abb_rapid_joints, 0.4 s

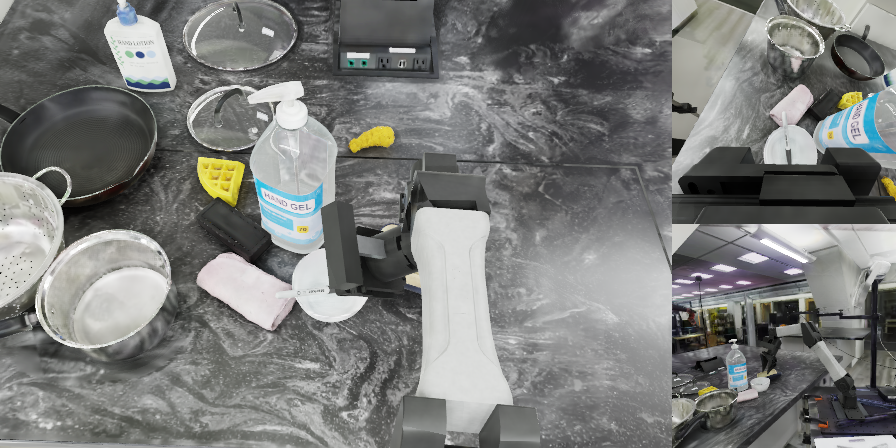R joints -33 129 121 -80 -44 -106, 429 -180 103, 40 56 -73, 91 -36 23, 31. Camera 152 1 757, 47 -26 -84, -47 -88 1
MoveAbsJ [-33.5,128.7,120.8,-79.9,-43.7,-106.3], vmax, fine, tool0;
g_MoveTo 31.2;

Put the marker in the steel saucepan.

MoveAbsJ [-30.7,129.4,113.5,-69.4,-44.9,-107.6], vmax, fine, tool0;
g_MoveTo 31.0;
